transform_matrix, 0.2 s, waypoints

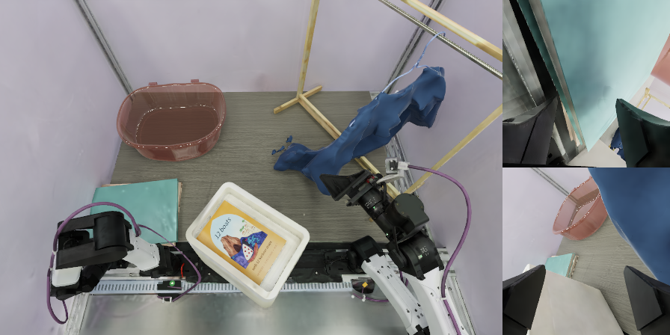R 163 -187 303, 87 49 -5, 30 -62 -72, 89. L 71 456 33, 76 -1 -65, 65 1 76, 61. Camera -171 22 956, 49 1 -87, -1 -100 -2
right matrix: 0.386 0.304 0.871 0.163 -0.612 -0.622 0.488 -0.187 0.690 -0.722 -0.054 0.303; gripper: 0.089
left matrix: 0.001 0.651 0.759 0.071 1.000 0.008 -0.008 0.456 -0.011 0.759 -0.651 0.033; gripper: 0.061

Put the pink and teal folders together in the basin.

right matrix: 0.386 0.305 0.871 0.163 -0.612 -0.621 0.489 -0.186 0.690 -0.722 -0.053 0.303
left matrix: 0.001 0.660 0.751 0.069 1.000 0.006 -0.007 0.456 -0.010 0.751 -0.660 0.031; gripper: 0.062
